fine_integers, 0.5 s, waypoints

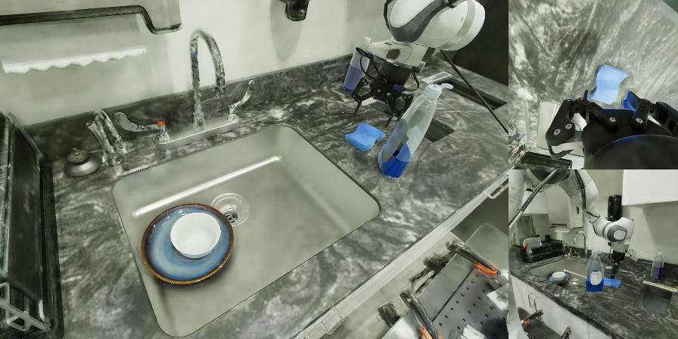R 554 -152 57, -5 20 -98, -94 -34 -3, 88. Camera 253 533 479, 54 -47 -70, -60 -80 7
55448,-15169,5721,-24478,17211,2338,8800

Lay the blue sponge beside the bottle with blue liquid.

55143,-15735,8050,-24605,17345,2565,8797
